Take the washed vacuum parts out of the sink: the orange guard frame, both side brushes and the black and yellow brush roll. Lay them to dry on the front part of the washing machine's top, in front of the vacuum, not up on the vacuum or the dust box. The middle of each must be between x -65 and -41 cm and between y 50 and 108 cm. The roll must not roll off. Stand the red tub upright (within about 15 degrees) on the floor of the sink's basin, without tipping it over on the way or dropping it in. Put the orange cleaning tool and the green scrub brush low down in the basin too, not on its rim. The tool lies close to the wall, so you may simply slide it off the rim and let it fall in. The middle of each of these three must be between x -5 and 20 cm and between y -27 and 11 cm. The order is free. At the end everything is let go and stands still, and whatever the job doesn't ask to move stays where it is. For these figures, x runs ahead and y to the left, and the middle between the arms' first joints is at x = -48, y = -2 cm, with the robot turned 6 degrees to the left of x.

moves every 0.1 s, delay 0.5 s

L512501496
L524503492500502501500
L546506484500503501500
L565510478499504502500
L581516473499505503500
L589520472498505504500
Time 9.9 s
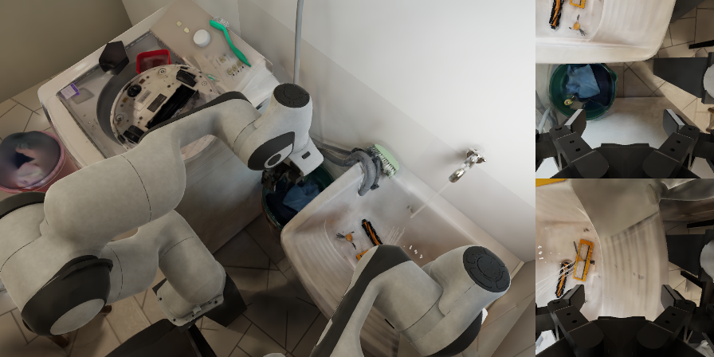C563 R579706273499600498425498433085e491620196 L512705353500600499425500434085e422619277

L593528472497505504500
L593534473497505504500
L591542474496505504500
L589548475496505504500
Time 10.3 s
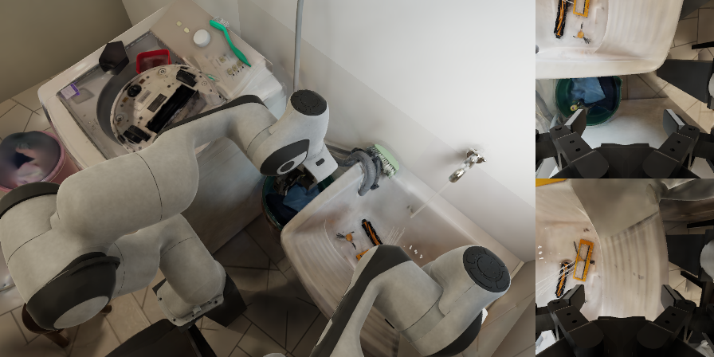C563 R579706273499600498425498433085e491620196 L522705349500600500422501438085e427617281

L585556477497505504500
L581562479498505504500
L575570481499505504500
L572574482499505504500
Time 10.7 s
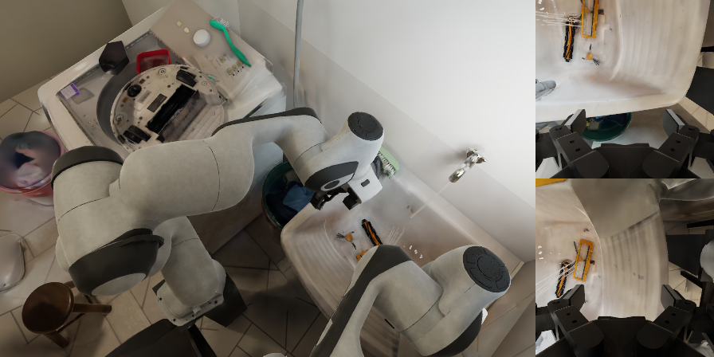C563 R579706273499600498425498433085e491620196 L547711340498600501417498444085e444613292

L566580484499505504500
L562583485499505504500
L556588488499504503500
L551592490499503502500
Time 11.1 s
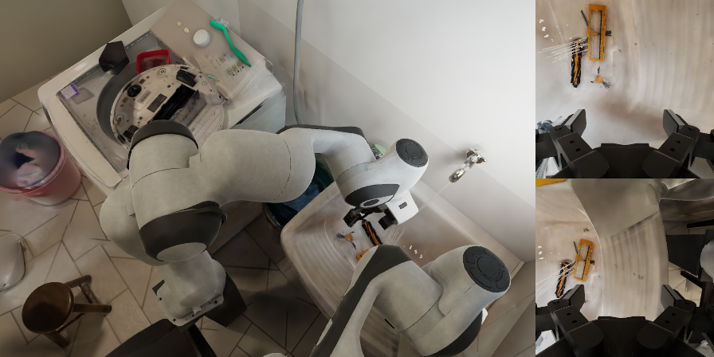C563 R579706273499600498425498433085e491620196 L569726332495600498414495449085e467614303

L542595494500502502500
L536597497501502501500
L527590500
L521582501
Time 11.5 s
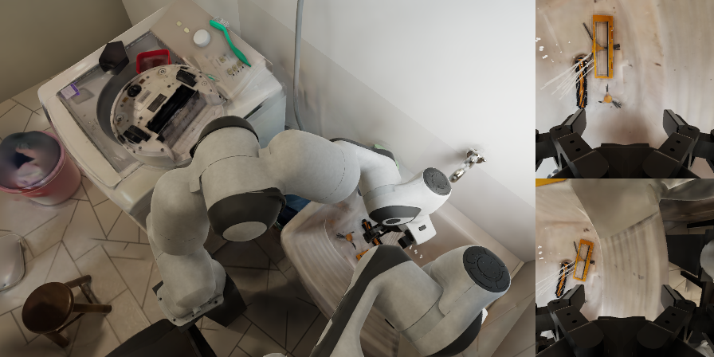C563 R579706273499600498425498433085e491620196 L586747326491600497411491455085e489624313

L515563503
L512547504
L510528504
L509515504
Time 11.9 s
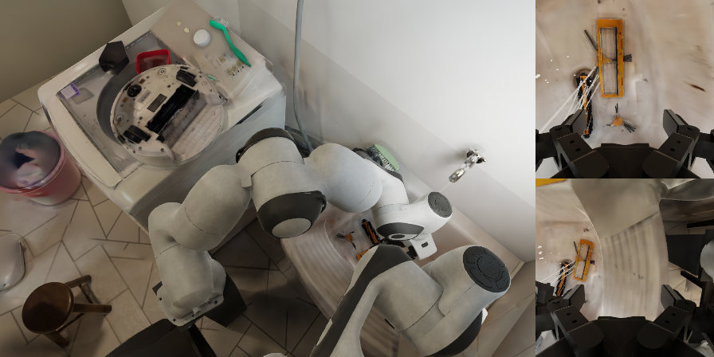C563 R579706273499600498425498433085e491620196 L595773323489599496410488459085e507640319

L508507503
L506505503
L504505502
L503506502
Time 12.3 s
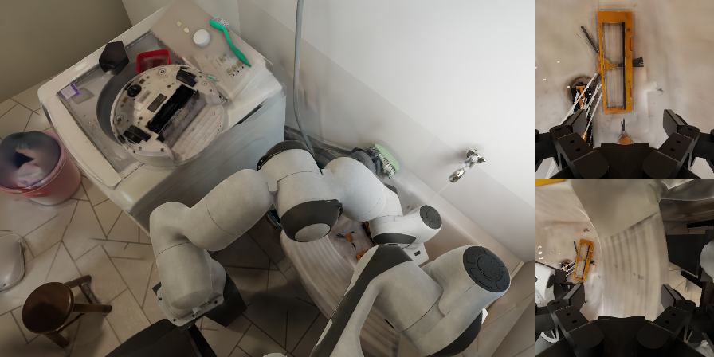C563 R579706273499600498425498433085e491620196 L598791323488599495410487459085e515652321

L502506501
L502505501
L502504501
L501502501
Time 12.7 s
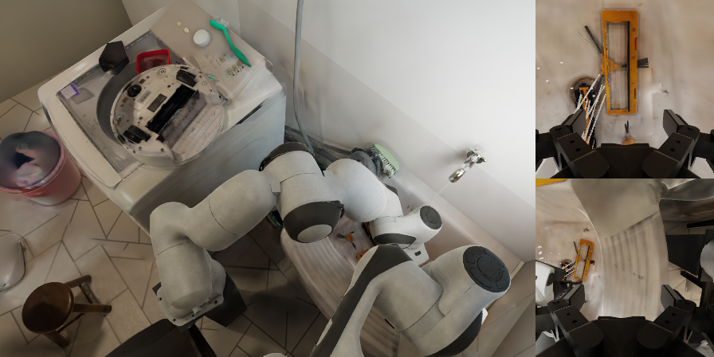C563 R579706273499600498425498433085e491620196 L599793324489599496410488459085e517654321

hold
hold
hold
hold
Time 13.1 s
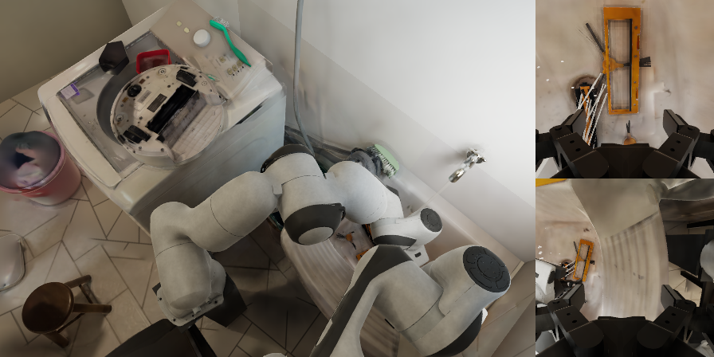C563 R579706273499600498425498433085e491620196 L600794324489599497410489458085e517655320

hold
L497509501499500500490
L495519503498500499490
L492536506497499498494
L489550509495499497500
L487557509495499496500
L488558509495500496500
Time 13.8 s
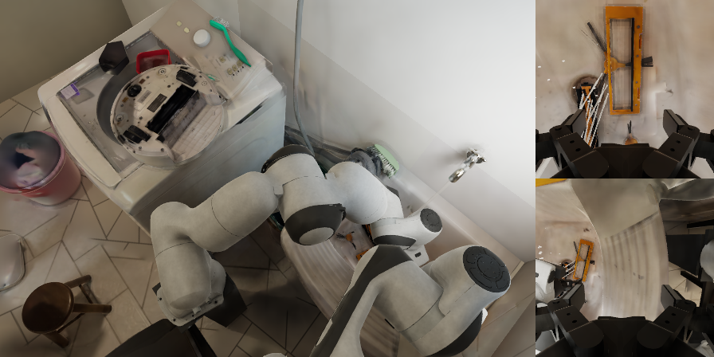C563 R579706273499600498425498433085e491620196 L600795324489599498410489458083e518656320

L491548505496501497500
L496537502497502498500
L501525500497502499500
L504518500498502499500
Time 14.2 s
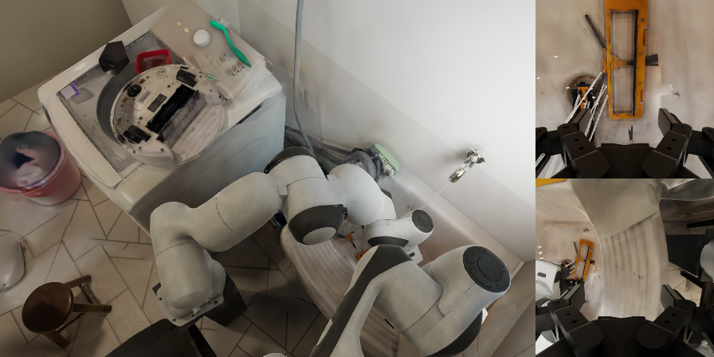C563 R579706273499600498425498433085e491620196 L598804326491600496410491457075e519660322

L505511501498502499500
L504506501
L504503501
L503501500
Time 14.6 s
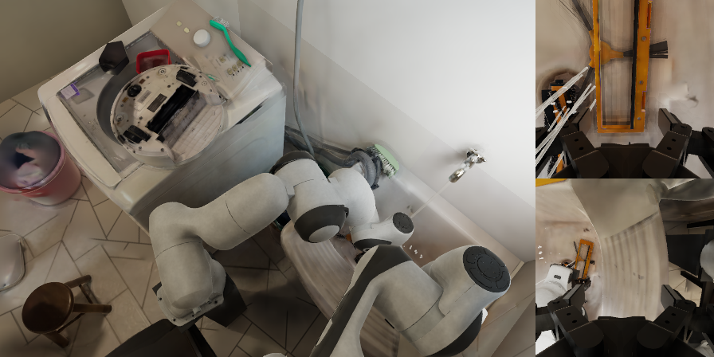C563 R579706273499600498425498433085e491620196 L594819327494600493411491456075e522669325

L502500500
hold
hold
hold
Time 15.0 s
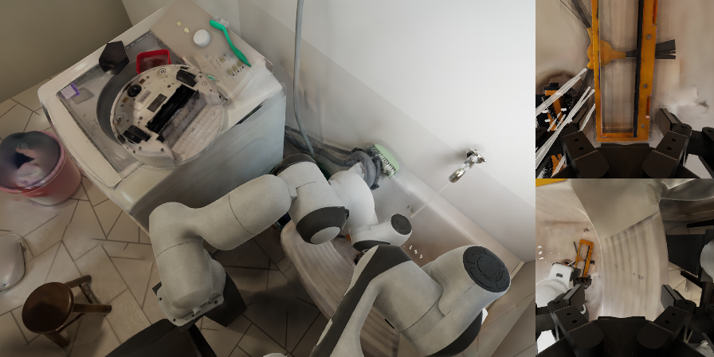C563 R579706273499600498425498433085e491620196 L595822327494600493411491456075e523673326

L500501499499500499460
L500501498499500499460
L500500498499500500460
L500500498499500500460
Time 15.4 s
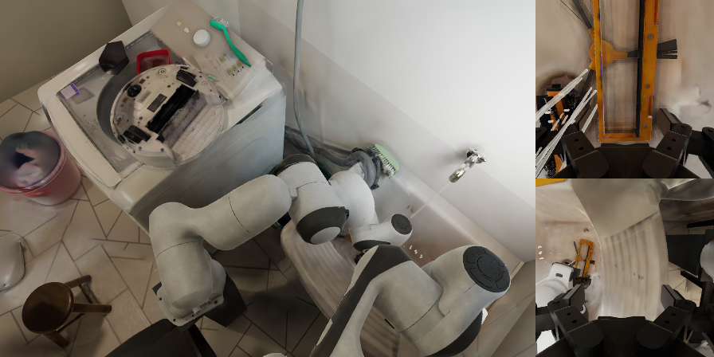C563 R579706273499600498425498433085e491620196 L595822327494600493410492457075e523673326

L499501498499499500460
L499501498499499500460
L499501498499499500460
L499501498
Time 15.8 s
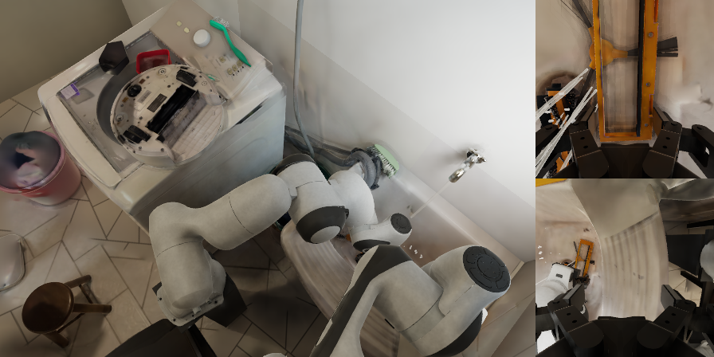C563 R579706273499600498425498433085e491620196 L596822328494600492410492458059e523673326

L499501497
L500501497
L500501497
L500501497
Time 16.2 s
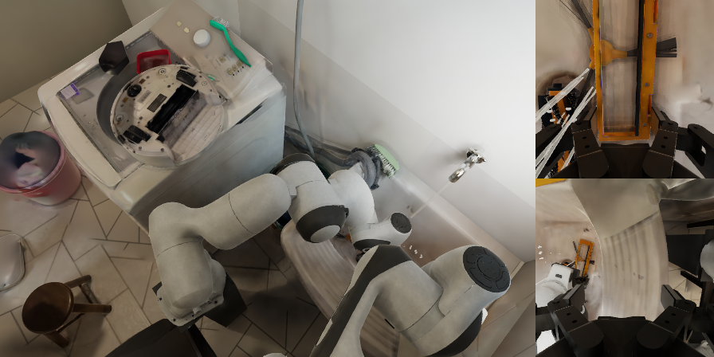C563 R579706273499600498425498433085e491620196 L596822328495600492410492458056e523673327

L500501497
L500488498
L501475500
L501452502
L500430508
L494408511
L487394511502501503490
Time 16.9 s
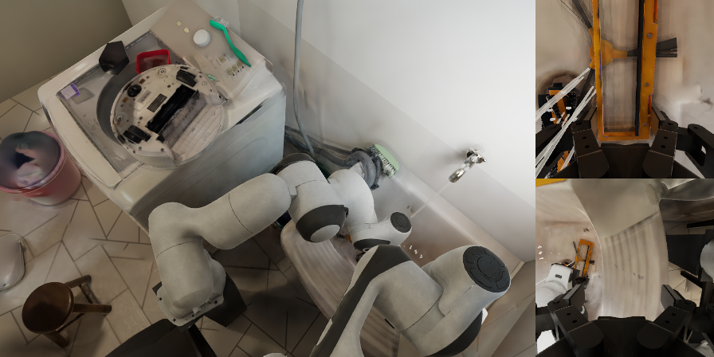C563 R579706273499600498425498433085e491620196 L596822328495599491410491457056e523673327

L480388510502501504490
L474387509503500504490
L467390510503498504490
L462394511503497504490
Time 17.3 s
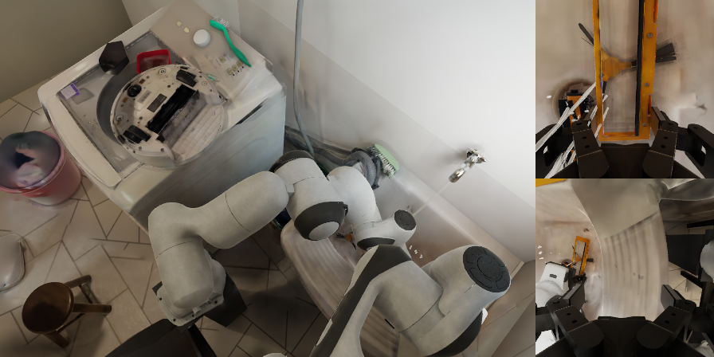C563 R579706273499600498425498433085e491620196 L600814326498599490410493457056e521668327

L456397515503495504490
L452400518503493504490
L446403522503490504490
L441406524503488504490
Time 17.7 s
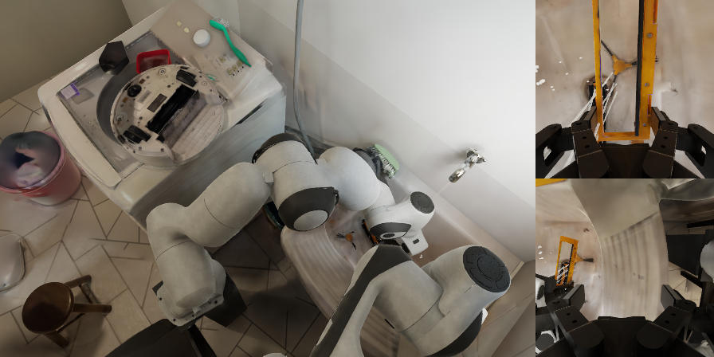C563 R579706273499600498425498433085e491620196 L601785328498599490410494456056e512649325

L435411528504486504490
L431415531504485503490
L426423536504484503490
L421428540504483503490
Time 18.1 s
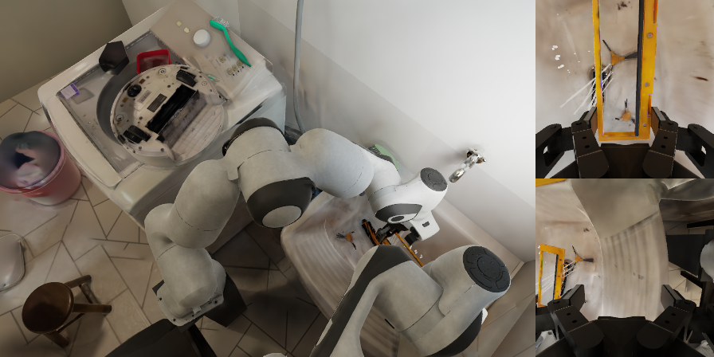C563 R579706273499600498425498433085e491620196 L596757332498600491413494451056e498632321

L417437543504482503490
L415442544503482503490
L413450545503483502490
L412455546502484502490
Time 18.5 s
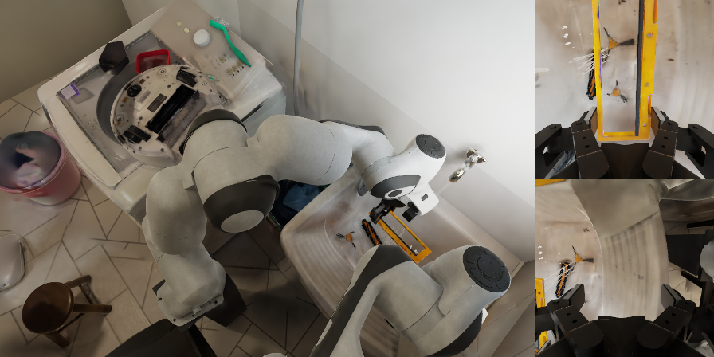C563 R579706273499600498425498433085e491620196 L584733341498600492419494441056e481620314

L411461546502484501490
L411466546501484501490
L412469546501485501490
L412470546502485502490
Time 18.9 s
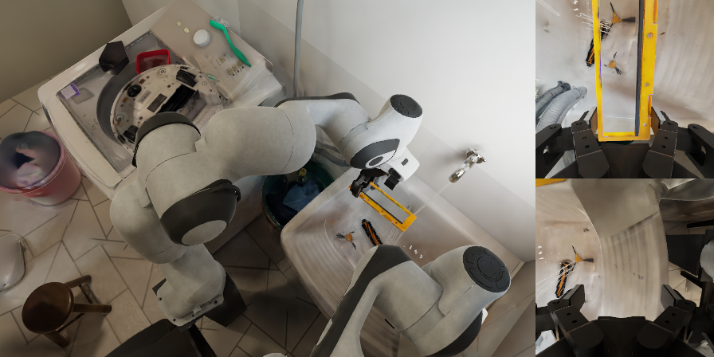C563 R579706273499600498425498433085e491620196 L566715355498600495430495429056e466614307

L413471546502486502490
L413471546502486502490
L413471545502486502490
L413471544502486503490
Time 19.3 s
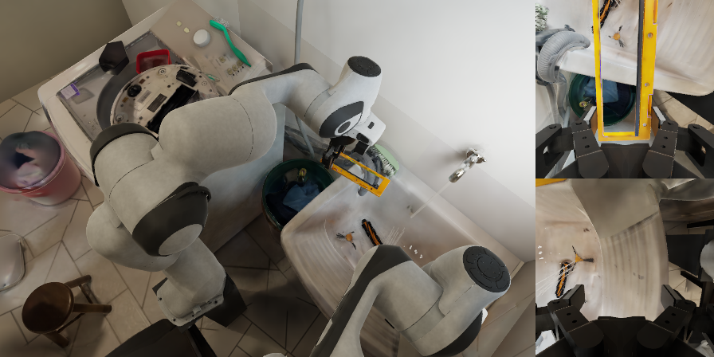C563 R579706273499600498425498433085e491620196 L545705372499600496442496419056e455612302

L413471542501485503490
L413471541501485502490
L411473538500484502490
L409475535500483502490
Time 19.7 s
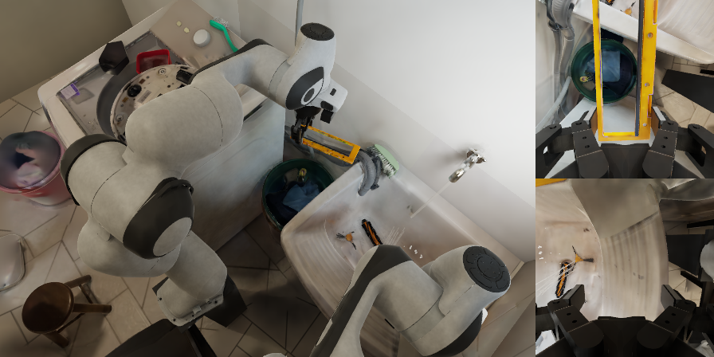C563 R579706273499600498425498433085e491620196 L523698389501600497454498411056e448612299

L407477531499483502490
L407480528499482502490
L405483525499482502490
L404486522498482501490
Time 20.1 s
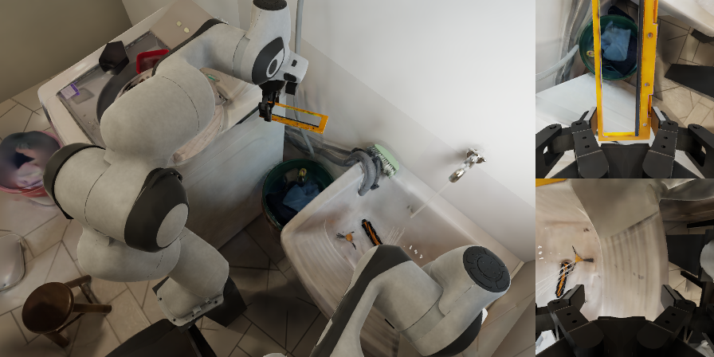C563 R579706273499600498425498433085e491620196 L500692405502600500468500405056e445612298

L403490518497481501490
L403492514497481501490
L403495509496480501490
L403496506496480500490
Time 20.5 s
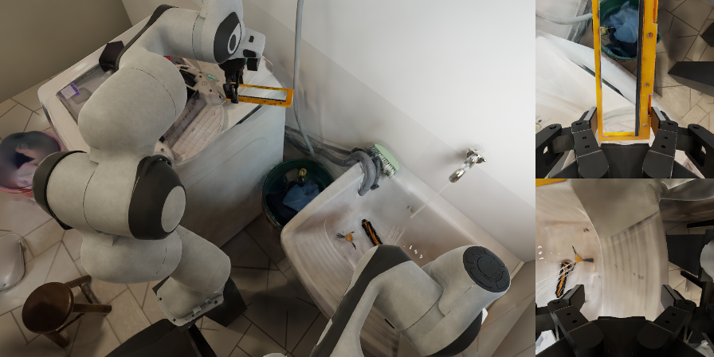C563 R579706273499600498425498433085e491620196 L474686417504600502485502401056e443612299

L404497502496480499490
L404498500496480498490
L406499499496480497490
L407500499495480497490
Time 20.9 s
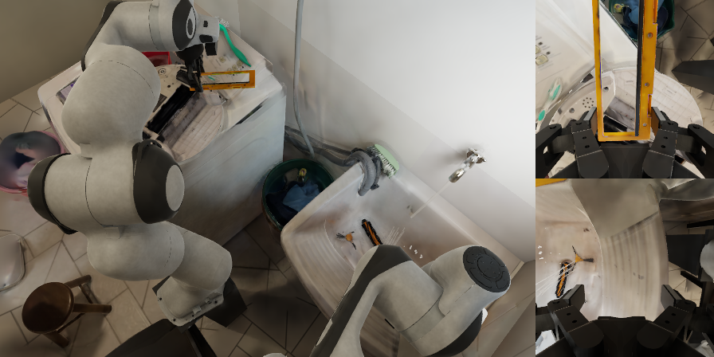C563 R579706273499600498425498433085e491620196 L447684424505600504504503400056e441612302

L407500499495480497490
L407500500495480497490
L407501501495480497490
L406501502495480497490
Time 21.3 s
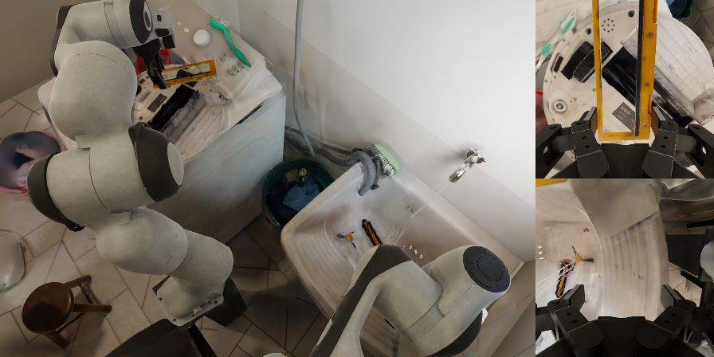C563 R579706273499600498425498433085e491620196 L418685427505600504524503403056e440613307

L407507502494481497490
L407513503494482497490
L411524503494484498490
L413532503494486499490
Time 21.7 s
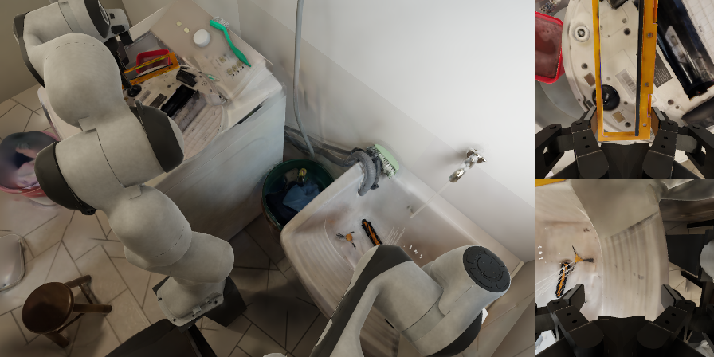C563 R579706273499600498425498433085e491620196 L390686428508600505543501410056e439615318

L421543502494488499490
L427549502494490499490
L438555502495493499490
L446558502496495499490
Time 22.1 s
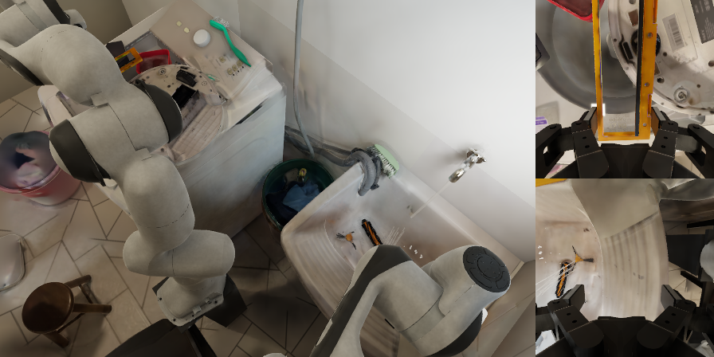C563 R579706273499600498425498433085e491620196 L363691429511599506559499419056e435622335

L458551502497497499490
L465542503
L476527503
L484515503
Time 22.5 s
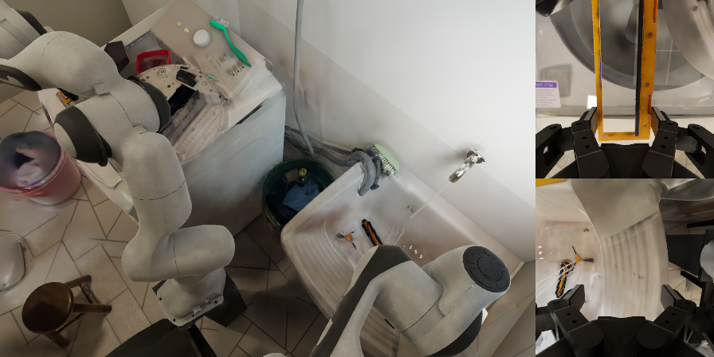C563 R579706273499600498425498433085e491620196 L340707430511599505569496427056e424635350

L490507502
L494503501
L495502500
L495501500
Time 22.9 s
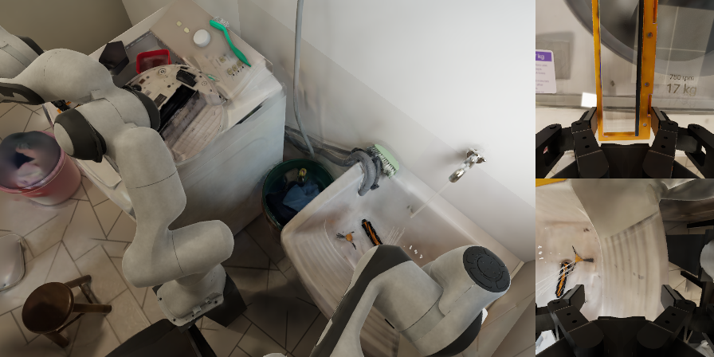C563 R579706273499600498425498433085e491620196 L328727430514599502570492429056e415647357

L495501500
L495501500
L495501500
L495501500
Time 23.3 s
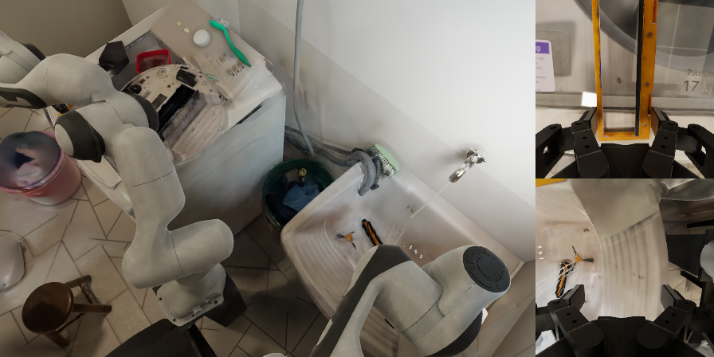C563 R579706273499600498425498433085e491620196 L326732431513599502570492429056e413651359

L495501500
L495501500
L495501500500499501519
L495501500500499501519
L495500500500499501519
L495498499500499501511
L496482499
L497467498
L507446497500502502500
L520429494499504501500
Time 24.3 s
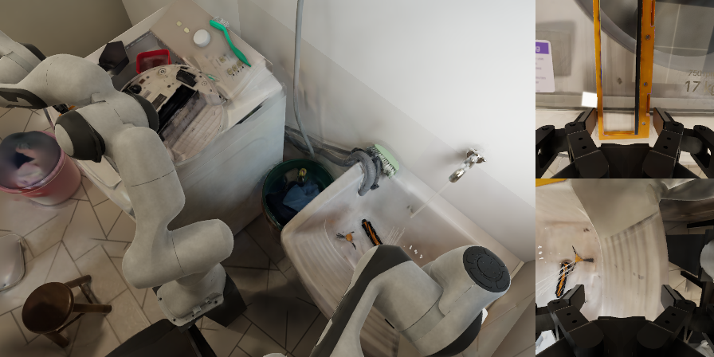C563 R579706273499600498425498433085e491620196 L326733431513599502570492429068e413651359

L538416489498506501500
L552409485497508501500
L566414482496509501500
L577423478496509500500
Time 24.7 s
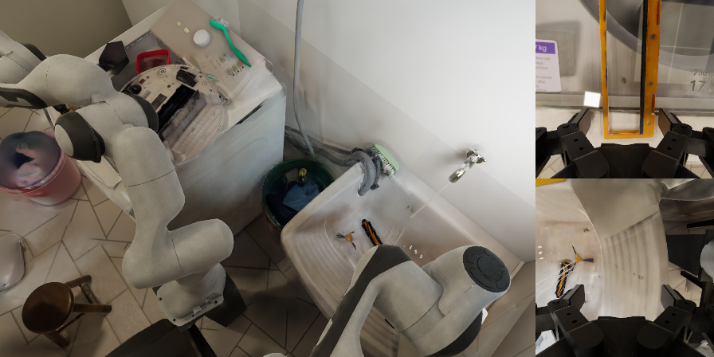C563 R579706273499600498425498433085e491620196 L325731432512599504570494429075e413651358

L586438474496509499500
L592450472496508499500
L597464469496507499500
L600474467496507498500
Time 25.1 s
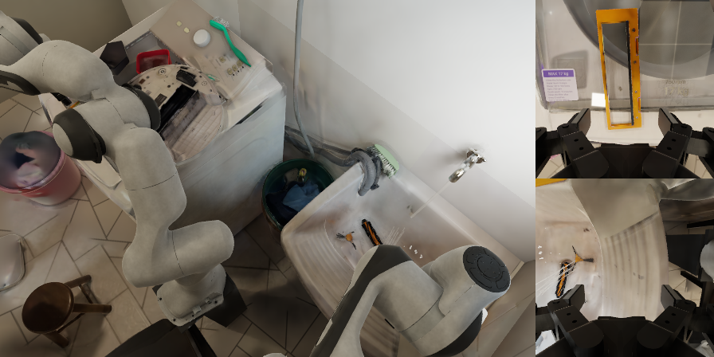C563 R579706273499600498425498433085e491620196 L332710435509600504564497424075e418643355

L601484467497507498500
L600492468498507499500
L599496470499507500500
L599498470499507500500
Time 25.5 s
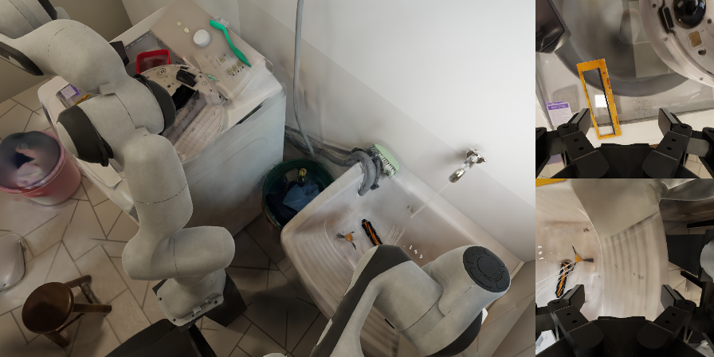C563 R579706273499600498425498433085e491620196 L354691436506600502555498416075e430629346

L598498470500508500500
L596497470500508500500
L593497471500507501500
L590498471499507501500
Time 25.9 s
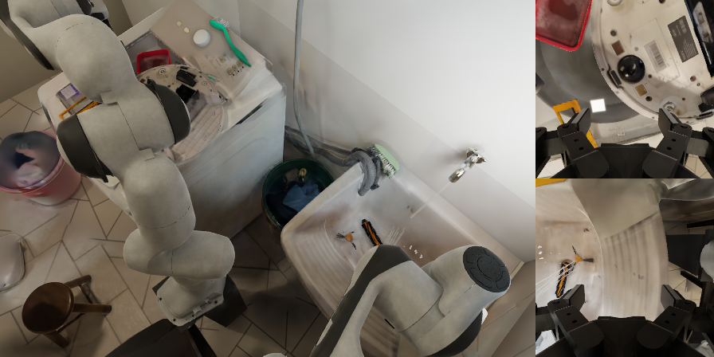C563 R579706273499600498425498433085e491620196 L382685433506600498546495411075e439619332

L588499470499507502500
L586500469499507502500
L584502466499507503500
L582504464499507503500
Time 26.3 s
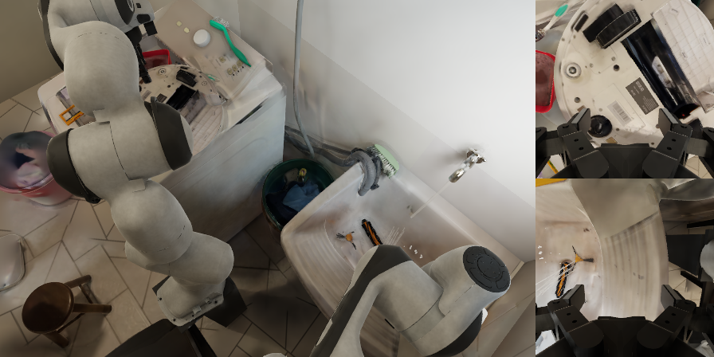C563 R579706273499600498425498433085e491620196 L412684431506600496537495407075e443614319

L579506460499507503500
L577508458500508503500
L574510454500508503500
L572511451500507503500
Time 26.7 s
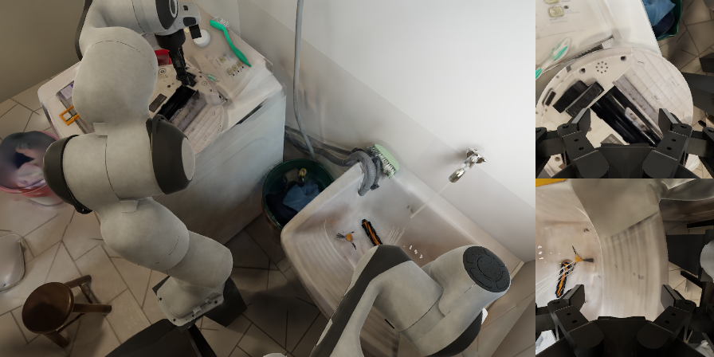C563 R579706273499600498425498433085e491620196 L442683428506600495527493404075e444613311

L570513447500507503500
L568515444500507503500
L566518441499507502500
L564519439499507502500
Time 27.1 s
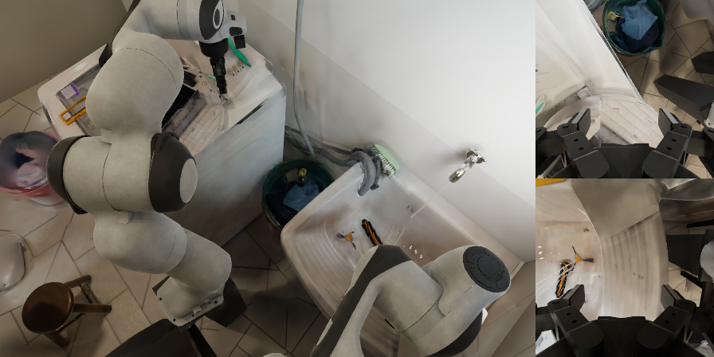C563 R579706273499600498425498433085e491620196 L470684420504600493517492402075e446612307

L561521436499506501500
L559522435499506501500
L557523434499506501500
L556523434500506501500
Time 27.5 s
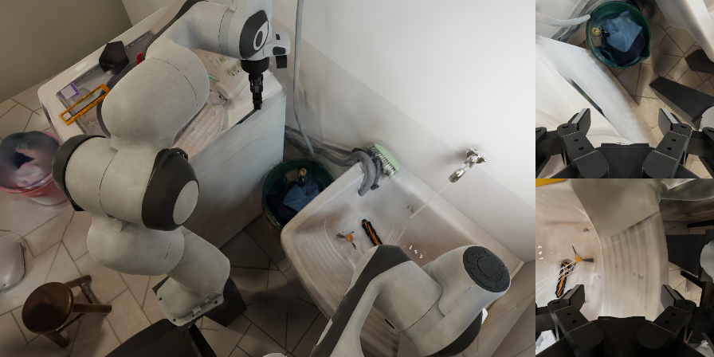C563 R579706273499600498425498433085e491620196 L495688409501600492506492401075e448612304

L556523435500506501500
L556524437499506501500
L557526439499506501500
L558528441499506502500
